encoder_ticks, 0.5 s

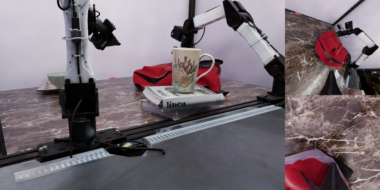R joints 13 135 117 -53 6 16, 533 -328 58, 33 -5 -94, -13 -99 0, 0. L joints -22 92 67 -8 43 -30, 368 129 219, 31 -86 -41, -43 -51 75, 0. Camera -552 563 269, 83 -49 -25, -51 -86 -1
2191,3579,3384,1439,2119,2228,0,1801,3100,2809,1955,2535,1706,0

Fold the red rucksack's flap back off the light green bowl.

2188,3586,3392,1425,2118,2226,0,1801,3100,2809,1955,2535,1706,0
